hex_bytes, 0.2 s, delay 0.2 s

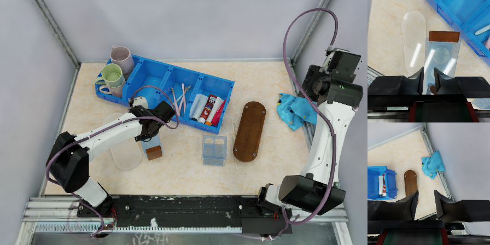R 406 649 467, 27 69 67, 92 0 -38, 47. L -195 852 431, -41 76 50, 88 19 43, 27. Camera 964, -2 87 49, 100 3 0

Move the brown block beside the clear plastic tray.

80080080080080080076479F8208558287AE7E3FFF
